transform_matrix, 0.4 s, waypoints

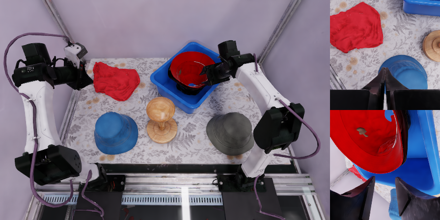R 434 -156 210, 51 18 -84, -80 -27 -54, 34. L 339 321 314, 66 -48 -58, -58 -81 1, 0. Camera -123 12 859, 51 2 -86, 0 -100 -2
right matrix: 0.324 -0.797 0.509 0.434 -0.946 -0.270 0.180 -0.156 -0.006 -0.540 -0.842 0.210; gripper: 0.034
left matrix: 0.480 -0.581 0.658 0.339 -0.329 -0.814 -0.479 0.321 0.813 0.014 -0.582 0.314; gripper: 0.000

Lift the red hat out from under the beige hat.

right matrix: 0.324 -0.802 0.502 0.445 -0.946 -0.270 0.180 -0.153 -0.009 -0.533 -0.846 0.154; gripper: 0.035
left matrix: 0.478 -0.582 0.658 0.339 -0.329 -0.813 -0.481 0.321 0.815 0.013 -0.580 0.314
